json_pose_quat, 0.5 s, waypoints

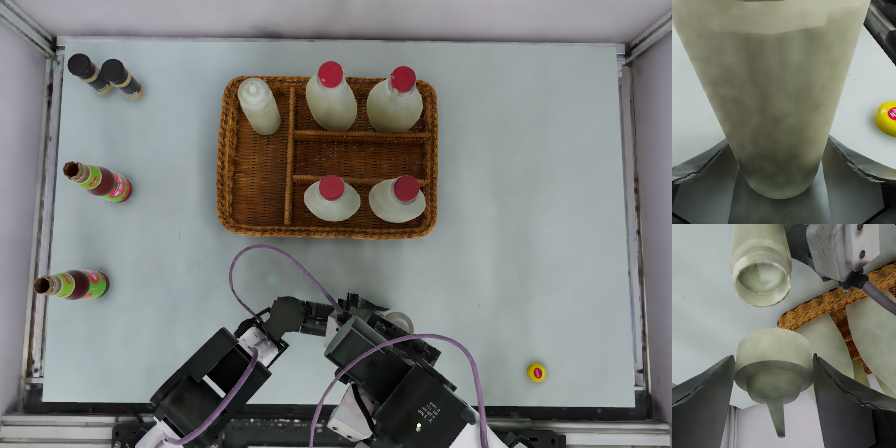R 226 -82 228, 7 6 -100, 49 87 9, 55. L 217 -82 26, -15 -99 -5, -99 15 -1, 58. Camera 302 1 1008, 11 0 -99, 1 -100 0
{"right": {"position": [0.226, -0.082, 0.228], "rotation": [0.026, 0.257, 0.965, 0.040], "gripper": 0.055}, "left": {"position": [0.217, -0.082, 0.026], "rotation": [0.519, 0.471, -0.552, 0.453], "gripper": 0.058}}

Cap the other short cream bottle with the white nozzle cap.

{"right": {"position": [0.215, -0.078, 0.183], "rotation": [0.005, 0.268, 0.963, -0.004], "gripper": 0.042}, "left": {"position": [0.216, -0.081, 0.024], "rotation": [0.518, 0.474, -0.550, 0.453], "gripper": 0.040}}
